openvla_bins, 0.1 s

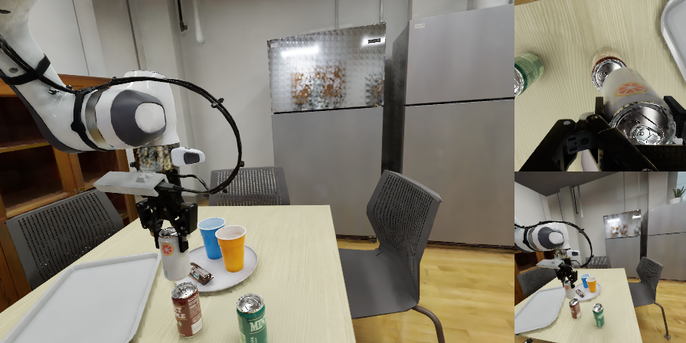R -182 157 581, 7 97 23, -93 -2 38, 59. Camera 485, -8 -97 -24

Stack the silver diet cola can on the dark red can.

129 130 128 128 128 128 56
